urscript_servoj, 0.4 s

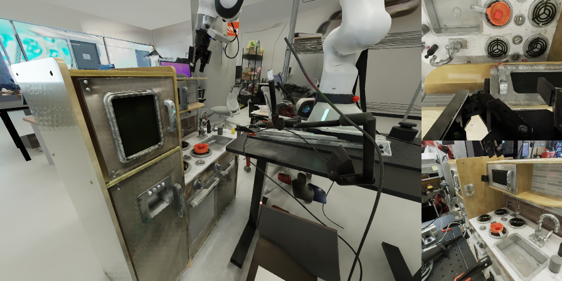R joints 22 3 -3 -127 -9 145 23, 575 182 455, 28 1 -96, -4 100 -1, 69. Camera 41 832 428, 53 -76 -38, -82 -57 0
servoj([0.3781, 0.0540, -0.0521, -2.2148, -0.1589, 2.5360, 0.4061])
rq_move(54)

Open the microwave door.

servoj([0.3727, 0.2921, -0.0889, -2.1405, -0.2105, 2.7935, 0.4345])
rq_move(124)
